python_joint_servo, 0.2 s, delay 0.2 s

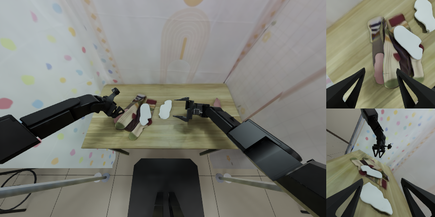R joints -23 21 40 -60 33 29 -66, 513 -45 126, 5 100 6, 81 -8 59, 87. L joints 28 -54 -58 88 53 -9 -40, 526 288 100, 36 -30 -88, -64 -77 -1, 74. Torso joints 20. Base. Camera 220 23 629, 50 0 -87, 1 -100 0
right.servo_j([-0.405, 0.362, 0.693, -1.052, 0.576, 0.499, -1.144])
right.gripper.move(0.087)
left.servo_j([0.497, -0.941, -1.011, 1.528, 0.928, -0.158, -0.695])
left.gripper.move(0.074)
torso.move(0.020)
base.move(0.000, 0.000, 0.000)

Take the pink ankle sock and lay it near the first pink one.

right.gripper.move(0.088)
left.servo_j([0.488, -0.944, -1.006, 1.511, 0.940, -0.142, -0.695])
left.gripper.move(0.076)
